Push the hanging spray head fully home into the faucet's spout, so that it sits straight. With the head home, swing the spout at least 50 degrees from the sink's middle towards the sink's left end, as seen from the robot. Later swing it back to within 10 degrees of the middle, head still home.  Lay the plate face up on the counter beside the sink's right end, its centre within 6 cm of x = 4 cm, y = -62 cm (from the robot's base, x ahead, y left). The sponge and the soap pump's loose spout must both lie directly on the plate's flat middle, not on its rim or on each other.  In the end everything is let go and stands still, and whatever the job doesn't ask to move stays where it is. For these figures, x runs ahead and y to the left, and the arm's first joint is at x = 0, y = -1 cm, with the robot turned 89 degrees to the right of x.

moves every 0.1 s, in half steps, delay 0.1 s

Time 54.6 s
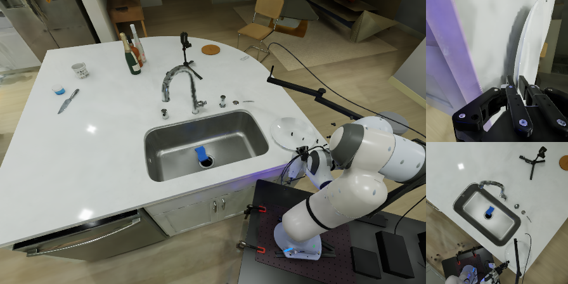C553 R627740416502548588500412548015e605603319

R499496503
R499496503
R499496503
R499496503
R499496503
R499496503
R499496503
R498494497
R498492489
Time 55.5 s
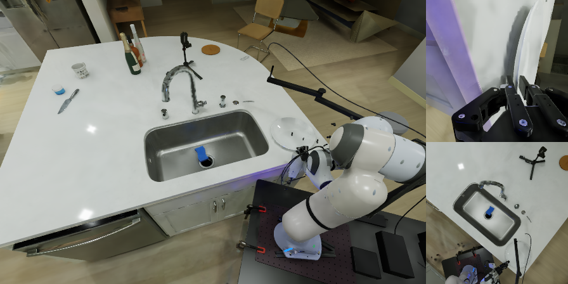C553 R627740417502548588500412548016e605603318

R499490479501500502505
R499486469501500502505
R499480458501500502509
R498474449500498500505
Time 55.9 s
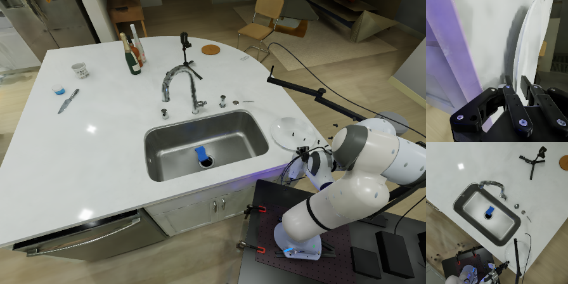C553 R627739415503547588502412547022e606603315

R485468455
R475462466499494498500
R449458481491484497500
R429456489482478498500
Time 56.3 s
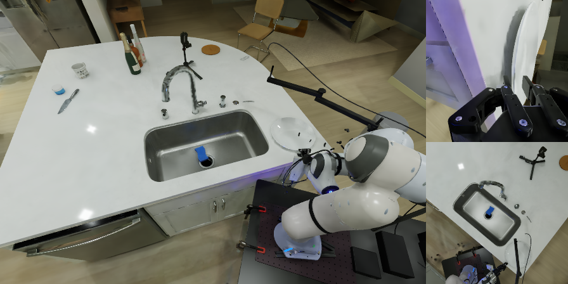C553 R626736410503548588502412548026e610603305

R411460503472470494500
R406464514467466493500
R433476515474474493500
R428482518471472495500
